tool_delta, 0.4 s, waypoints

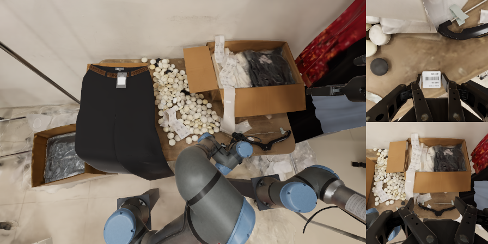R 525 475 292, -7 88 47, 99 1 13, 88. L 353 1017 156, 7 99 15, 91 0 -41, 48. Camera 1032, 5 95 32, 100 -6 0

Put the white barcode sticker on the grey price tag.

L499500504500500500501
